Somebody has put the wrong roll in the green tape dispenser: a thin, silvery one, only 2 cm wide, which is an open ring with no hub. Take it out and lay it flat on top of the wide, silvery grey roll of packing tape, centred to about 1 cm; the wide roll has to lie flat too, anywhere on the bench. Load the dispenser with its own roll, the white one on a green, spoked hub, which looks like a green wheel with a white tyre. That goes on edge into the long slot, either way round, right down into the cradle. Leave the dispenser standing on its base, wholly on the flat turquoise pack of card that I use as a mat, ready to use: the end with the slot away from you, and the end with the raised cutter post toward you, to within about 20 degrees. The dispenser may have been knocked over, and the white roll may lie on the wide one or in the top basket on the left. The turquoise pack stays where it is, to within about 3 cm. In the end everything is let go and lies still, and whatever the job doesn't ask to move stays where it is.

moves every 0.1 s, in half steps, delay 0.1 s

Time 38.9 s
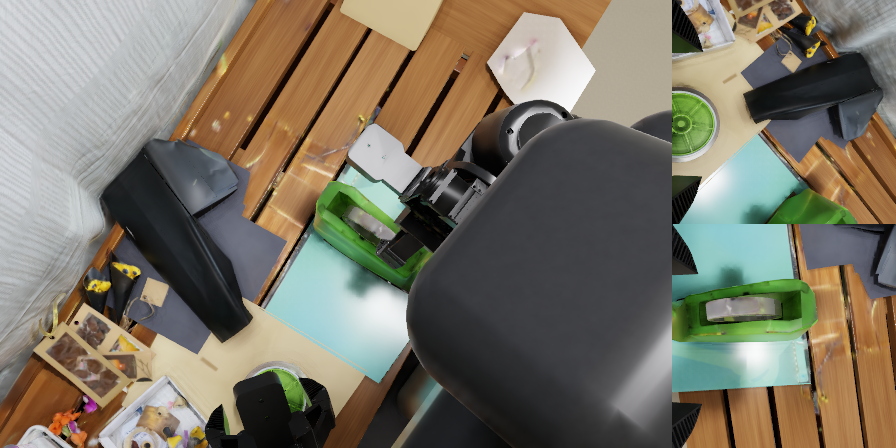C580 R523757298484598514561498580094e610694292 L478757244479586547596509526095e518676144

Re506496523 L518530502478532496500
L514530503478532496500
L506530498477532498500
L502528499479532497500
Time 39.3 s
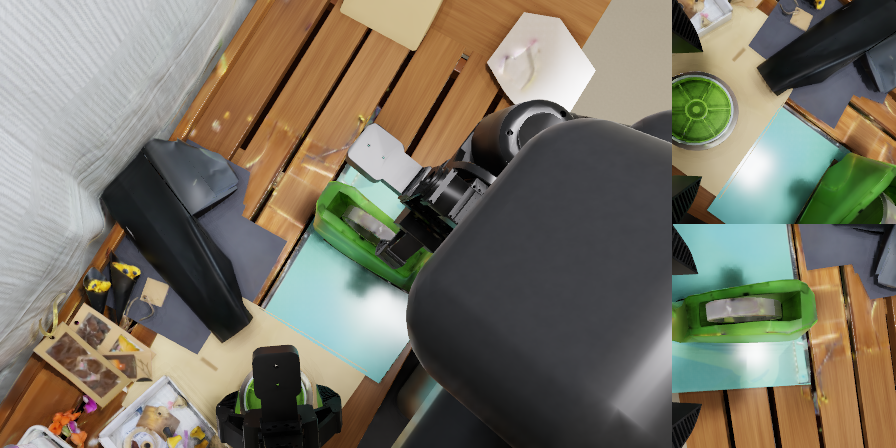C580 R523757298484598514561498579094e610694294 L482764243492593535600508501095e500681149

L498528494477534498500
L491526494477534498500
Re503498519 L486526493477532498500
Re503498519 L480526492481528501500
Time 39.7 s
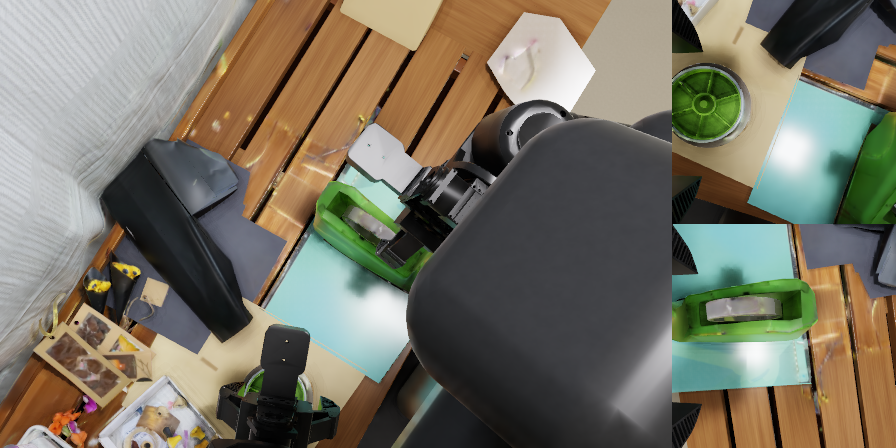C580 R523757298484598514561498579094e610694295 L482770241502598519597502477095e483683157

L485518496489518502500
L489516498494508502500
L496518498496506501500
L497516499496506501500
